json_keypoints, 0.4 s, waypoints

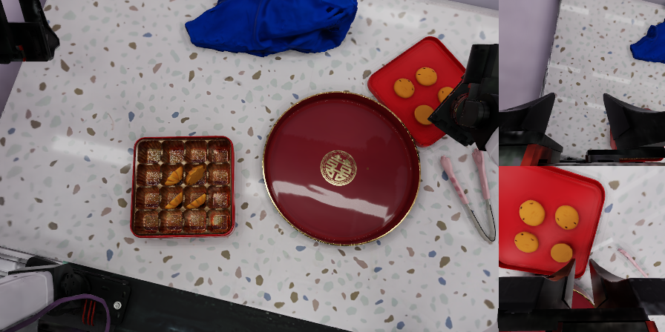R 460 -304 47, 45 -30 -84, -47 -88 7, 27. L 370 416 219, 68 15 -71, 22 -98 0, 89. Camera 145 19 735, 21 4 -98, 22 -97 1
{"right": {"points": [406.2, -268.0, 148.3, 470.7, -283.1, 45.5, 448.5, -325.0, 48.6]}, "left": {"points": [288.5, 398.4, 305.2, 382.3, 363.0, 219.7, 358.5, 469.6, 219.2]}}

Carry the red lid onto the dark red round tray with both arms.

{"right": {"points": [398.0, -264.6, 141.8, 474.7, -301.2, 53.7, 442.9, -337.7, 54.6]}, "left": {"points": [288.6, 398.2, 305.1, 382.4, 362.7, 219.5, 358.7, 469.3, 219.0]}}
